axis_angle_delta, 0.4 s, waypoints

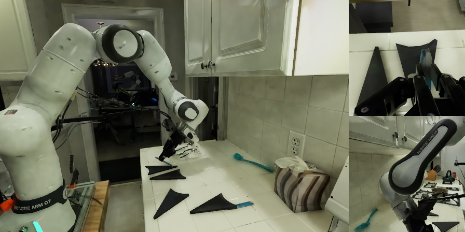R 394 274 60, -65 7 -76, 7 100 3, 17. Camera 282 -526 462, 22 95 -23, 97 -24 -4

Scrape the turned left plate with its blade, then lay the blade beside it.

position: 0.9 -0.4 -0.6; rotation: -0.74 -0.02 0.68 1.9; gripper: 0.0
